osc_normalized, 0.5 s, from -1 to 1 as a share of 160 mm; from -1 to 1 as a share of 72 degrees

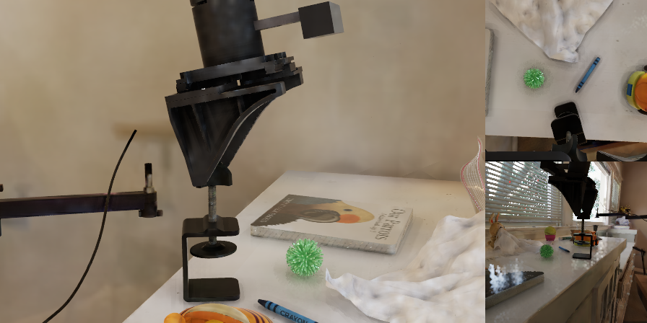R 387 102 129, 20 -5 -98, -24 -97 0, 72. Camera 421 -465 253, 0 98 -21, 100 0 0

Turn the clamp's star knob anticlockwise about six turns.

[-0.018, -0.002, -0.007, 0.014, -0.020, -0.723, -0.89]
